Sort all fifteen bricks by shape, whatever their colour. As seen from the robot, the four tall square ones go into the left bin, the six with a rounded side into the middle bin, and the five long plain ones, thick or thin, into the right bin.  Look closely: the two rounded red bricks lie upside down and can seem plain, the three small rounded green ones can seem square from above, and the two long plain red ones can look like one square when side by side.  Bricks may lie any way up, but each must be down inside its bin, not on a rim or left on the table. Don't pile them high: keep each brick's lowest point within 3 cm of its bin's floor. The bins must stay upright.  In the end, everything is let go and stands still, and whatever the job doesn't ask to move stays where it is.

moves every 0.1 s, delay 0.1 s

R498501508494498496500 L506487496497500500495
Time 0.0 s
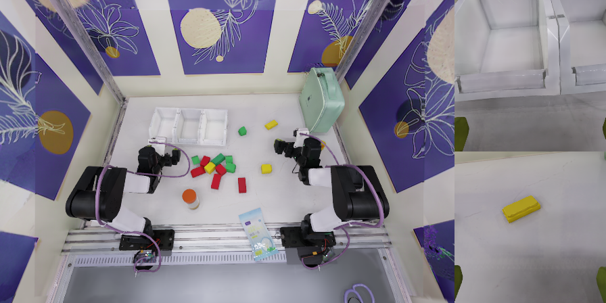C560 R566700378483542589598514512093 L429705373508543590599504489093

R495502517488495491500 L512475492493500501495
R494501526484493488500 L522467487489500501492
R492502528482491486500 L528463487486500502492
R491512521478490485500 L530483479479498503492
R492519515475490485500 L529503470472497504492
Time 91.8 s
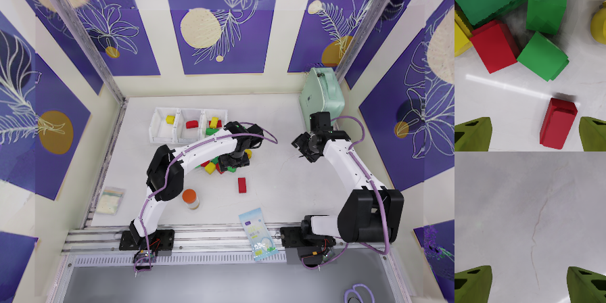C560 R575691359500591541571528436050 L505700342495599509596502527059

L518506475493511497500
L515507477493510497500
L512508480493508498500
L513509480493508498500
L513510479493508498500
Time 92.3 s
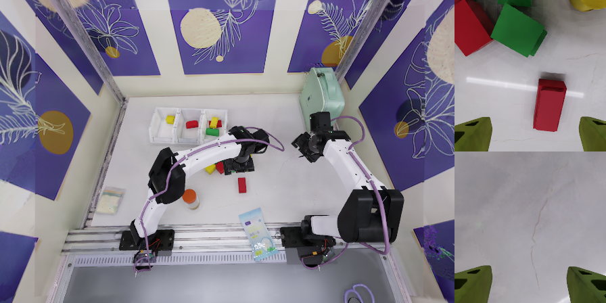C560 R575691359500591541571528436050 L510700337499600507599500516059

L512511480493508498500
L511511481493507499500
L510512481493507499500
L510513481493507500500
L509513483493505500500
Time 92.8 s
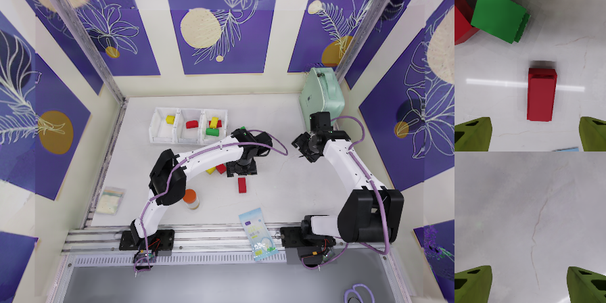C560 R575691359500591541571528436050 L513700335501600506599498510059

L507513485493504500500
L505512487494503500500
L505510488494503500500
L504510488494503500500
L504510488494503501500
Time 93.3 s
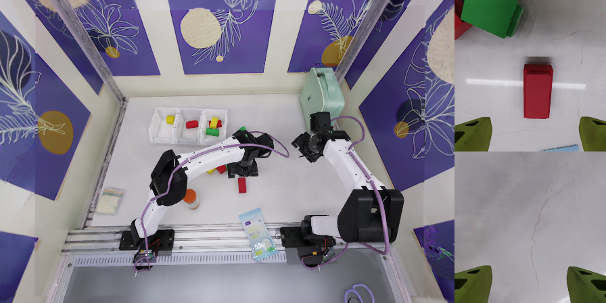C560 R575691359500591541571528436050 L514701333502600505600498508059

L503510489495502501500
L502507492496502501500
L500502495
L499500498
L498500500
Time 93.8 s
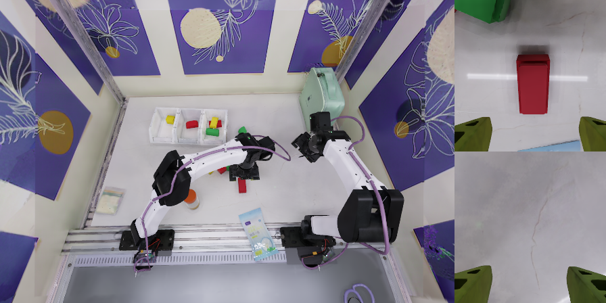C560 R575691359500591541571528436050 L515703330502600501600498505059

L498499500
L498499500
L498500500
L498499500
L498499500
L498500500
L498500500
hold
L501513501501500499500
L505527503502500497500
L506540503502500497500
L510543506504500495500
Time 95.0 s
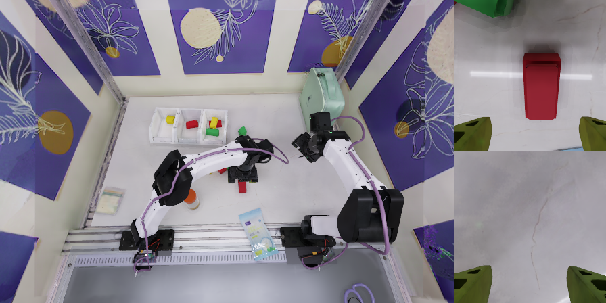C560 R575691359500591541571528436050 L513708329499600499600501505059

L512532507504500495500
L510522506503500496500
L510510506502500496500
L507505504502500497500
L505504503501500498493
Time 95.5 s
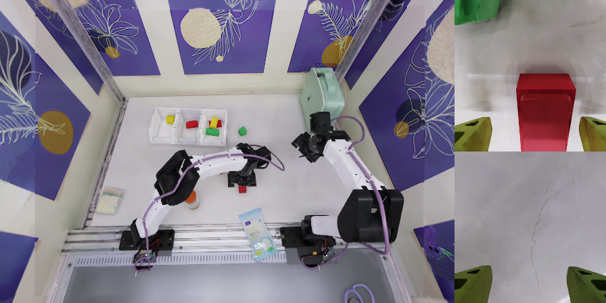C560 R575691359500591541571528436050 L514717329500600499600500505059

L505504503501500498493
L505504503501500498486
L505504503501500498486
L505503503501500498486
L504503503501500498486
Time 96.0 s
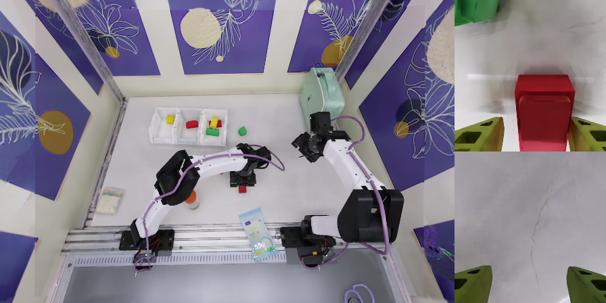C560 R575691359500591541571528436050 L514718329500600499600500505040

L503502502501500499486
L502501501501500499486
L502501501501500499486
L502501501501500499493
L502501501501500499493
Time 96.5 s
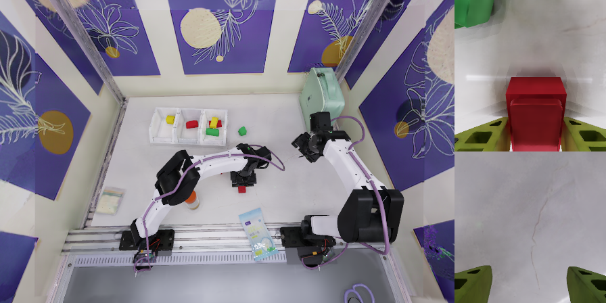C560 R575691359500591541571528436050 L514718330501600500600499505031

L501487501501500499493
L501473501
L502459501
L502446501
L496441504502500501490
L488442505502500503490
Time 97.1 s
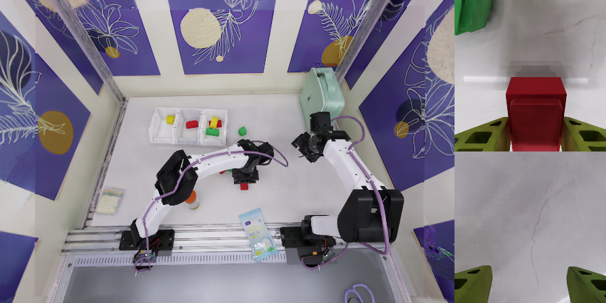C560 R575691359500591541571528436050 L517711331503600501600497505031

L478451515504500506490
L470461525507500508490
L463470535510499510490
L460475542512499511490
L462475544513499511490
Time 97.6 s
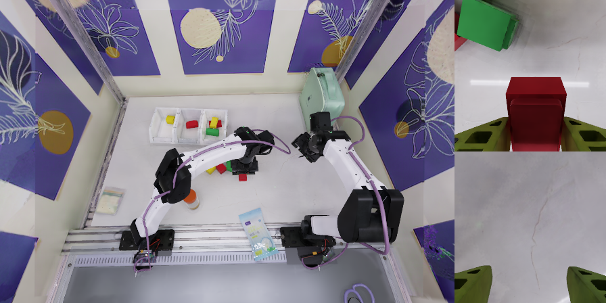C560 R575691359500591541571528436050 L513701338499600505600500505031

L465475544514500511490
L466477543514500511490
L465481543514501512490
L464483544513500513490
L465483545514500513490
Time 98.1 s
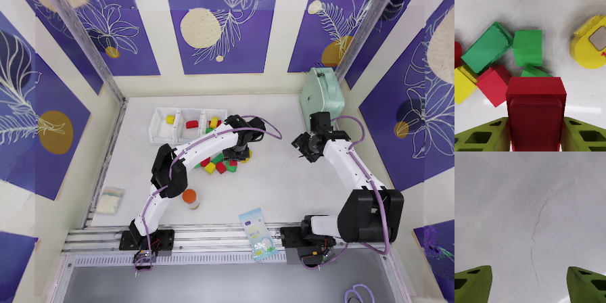C560 R575691359500591541571528436050 L504696353492598519600507506031

L466482546514500512490
L465482545514500512490
L467481546515500511490
L469480548515500511490
L471479550516500510490
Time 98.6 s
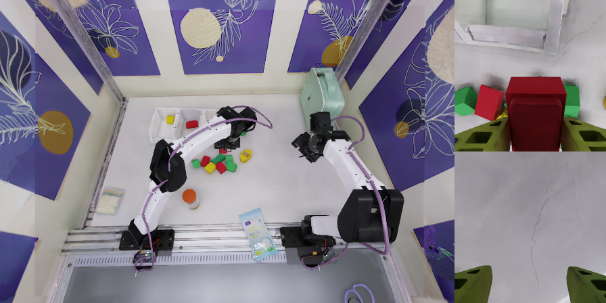C560 R575691359500591541571528436050 L493694367481594530598518507031

L472479551517500510490
L478481538514500508490
L480481536514500508490
L482480534513500507490
L482480535513499506490
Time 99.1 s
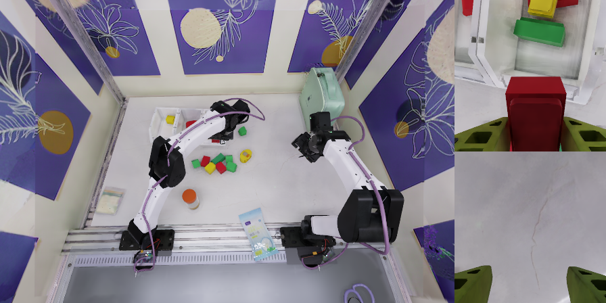C560 R575691359500591541571528436050 L486692379474588540596525508031

L484481530512499505490
L485482527511498505490
L487482524510499505490
L487483523510499504490
L486483522510498504490
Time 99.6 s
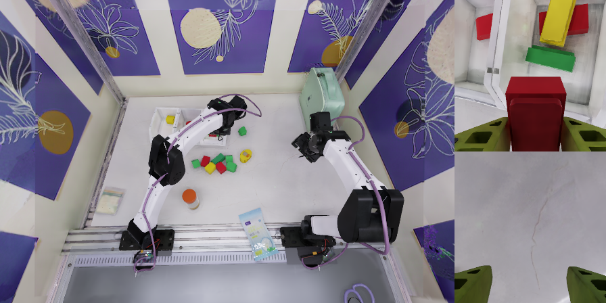C560 R575691359500591541571528436050 L482691386471584545596528509031

L486483521510498504490
L486484519509498504490
L487484519508498504490
L486485518508497504490
L488485516508497504490
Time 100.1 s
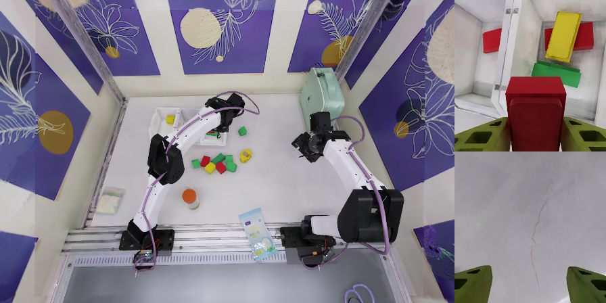C560 R575691359500591541571528436050 L480690390470582548595529509031

L490485514507497503490
L492484512507498502490
L492484511507498502490
L492484511507498502490
L492485510507497502490
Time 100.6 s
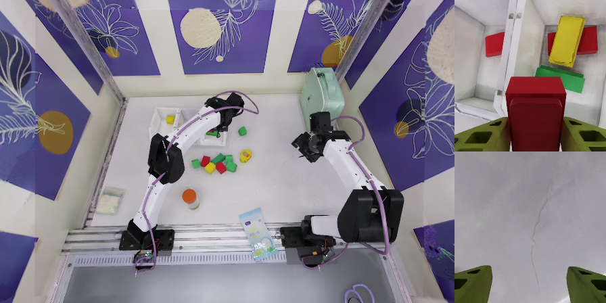C560 R575691359500591541571528436050 L480690391469581549595531509031

L492486509506497502490
L495487507505498501490
L498491504503499500490
L499496501
hold
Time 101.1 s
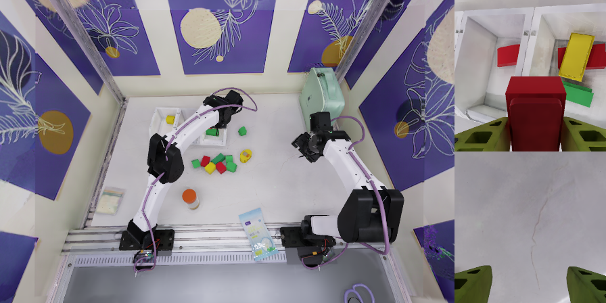C560 R575691359500591541571528436050 L477687394466578553594532513031

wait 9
L501504501507501499490
L502510502514502499490
L501521501514503500490
L505519506514503498490
L510519510512502497490
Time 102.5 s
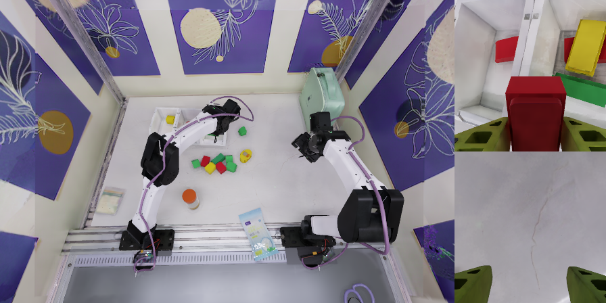C560 R575691359500591541571528436050 L475695392465575556593534514031

L510521508510502497490
L508525504507501498490
L506532501505501499490
L506524500503501500490
L505518498
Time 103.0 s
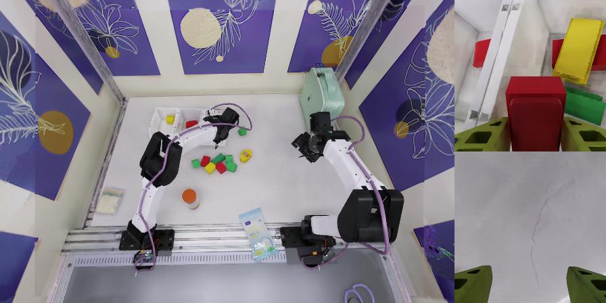C560 R575691359500591541571528436050 L476704395468571563595528516031

L504515497
L502516495499501503490
L501517494498501504490
L501517493498501504490
L501516493498501504514
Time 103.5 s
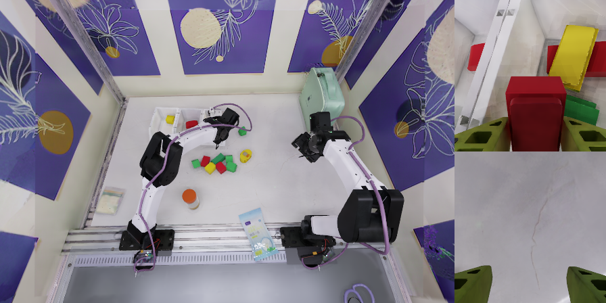C560 R575691359500591541571528436050 L477704396469570565595527517031

L502513494498501503508
L501508497499501501505
L499506498
L500504499
L500503499
